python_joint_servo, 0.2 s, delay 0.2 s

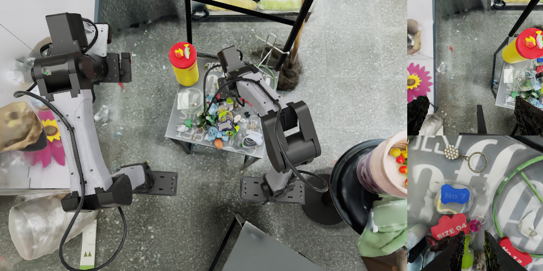R joints 25 103 63 -35 3 13, 336 -62 39, 26 5 -97, 20 -98 0, 24. L joints 13 77 99 -84 5 10, 273 261 318, 46 2 -89, 3 -100 -1, 94. Camera -30 -17 982, 20 4 -98, 6 -100 -3
right.servo_j([0.442, 1.803, 1.093, -0.603, 0.060, 0.222])
right.gripper.move(0.024)
left.servo_j([0.227, 1.342, 1.724, -1.471, 0.089, 0.169])
left.gripper.move(0.094)

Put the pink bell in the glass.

right.servo_j([0.457, 1.835, 1.082, -0.551, 0.091, 0.345])
right.gripper.move(0.023)
